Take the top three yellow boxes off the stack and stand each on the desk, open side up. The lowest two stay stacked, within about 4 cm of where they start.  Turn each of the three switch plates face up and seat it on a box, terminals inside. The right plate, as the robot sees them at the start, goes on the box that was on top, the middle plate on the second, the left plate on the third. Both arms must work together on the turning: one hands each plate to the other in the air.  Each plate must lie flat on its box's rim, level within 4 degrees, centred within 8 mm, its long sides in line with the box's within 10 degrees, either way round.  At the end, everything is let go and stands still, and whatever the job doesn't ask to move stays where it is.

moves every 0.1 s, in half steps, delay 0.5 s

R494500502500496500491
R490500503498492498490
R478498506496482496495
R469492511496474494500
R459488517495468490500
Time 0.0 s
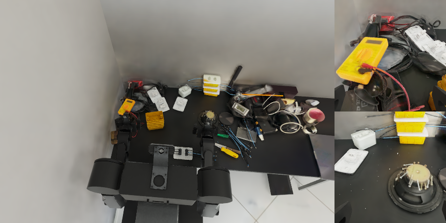C558 R557775399505538592600501494099e559784282 L443772409506535594600500494099e424784294

R453488518495464490500
R451490518495462490500
R455496518493464491500
R453496518491464491500
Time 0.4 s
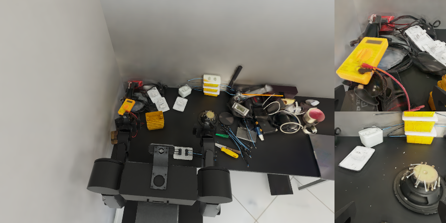C558 R552774400495540592600500505089e563783284 L443772409506535594600500494099e424784294

R453496520491464491500
R455496520493464491500
R457498519493464489500
R457500517491464489500
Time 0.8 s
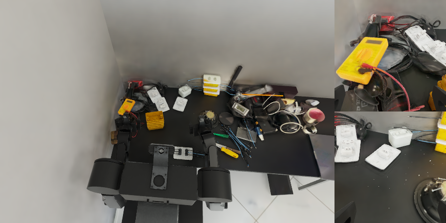C558 R542771403473543586595495532089e572780292 L443772409506535594600500494099e424784294

R455498520491464491500
R457498519491464491500
R457502519491464489500
R459502519491464489500
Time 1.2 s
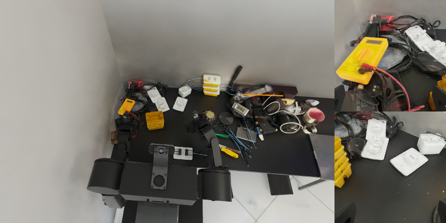C558 R532769405456548576584492554089e579777302 L443772409506535594600500494099e424784294

R457502519491464491500
R462502521491466489500
R460504521489466489500
R456500522491466491500
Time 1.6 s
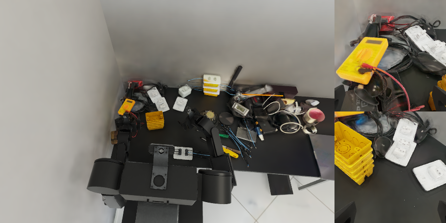C558 R520766408438555556562490578089e584770318 L443772409506535594600500494099e424784294

R451500520491466491500
R447502518489464491500
R449502520489464491500
R452502524489466489500
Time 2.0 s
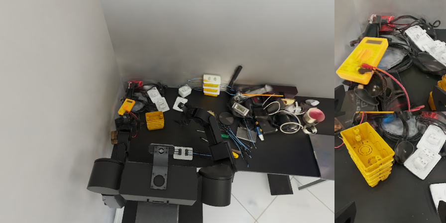C558 R511764410429562535537491592089e584761334 L443772409506535594600500494099e424784294

R452502522489468489500
R453508518491472491500
R457516513491478493500
R464528507492488495500
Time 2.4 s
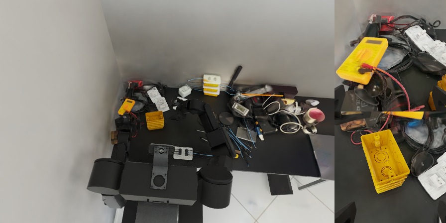C558 R503763412426566515514493599089e581752347 L443772409506535594600500494099e424784294

R470530504494496496500e471484518
R478526500e483490511
R486520501498498494500
R484514501
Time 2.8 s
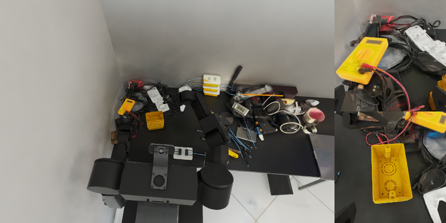C558 R492762415430571493487497599089e571740362 L443772409506535594600500494099e424784294

R482514499
R486512497
R490514499
R488512499
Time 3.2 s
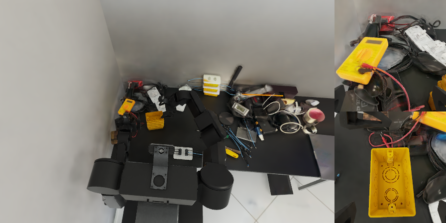C558 R488766415431571490485500599089e566737365 L443772409506535594600500494099e424784294

R488514497
R490512497e502496502
R494512496e504494502
R504514498
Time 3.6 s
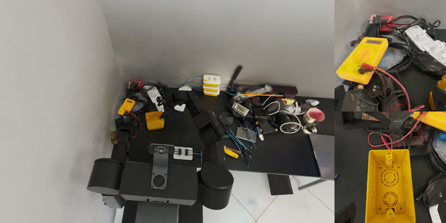C558 R486768415432572490484499599089e564737365 L443772409506535594600500494099e424784294

R506504504
R506504504
R506504504
R506502504
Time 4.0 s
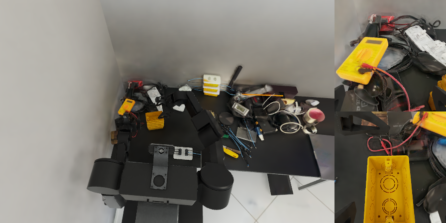C558 R483769414431571488483500599089e563737366 L443772409506535594600500494099e424784294

R504502502
hold
hold
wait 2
R494508496
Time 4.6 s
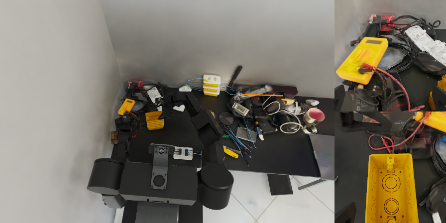C558 R483769415431572489484500599089e563737366 L443772409506535594600500494099e424784294

R485516491
R473524486
R460530479498496502500
R456524479498496504500
R463514487e482502503
R479508492e496494504
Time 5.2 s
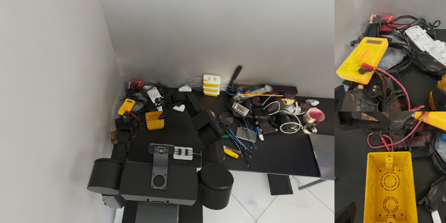C558 R484770415432572489484500599089e563737366 L443772409506535594600500494099e424784294

R493512493
hold
hold
R498496500
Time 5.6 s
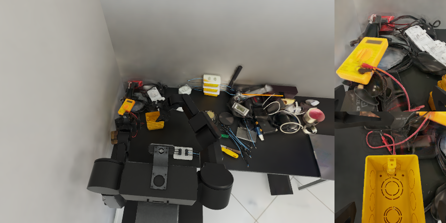C558 R478775413430571489484500599089e560740365 L443772409506535594600500494099e424784294

hold
R498496500500498502462
R500498500500500500462
R500500502500500498476
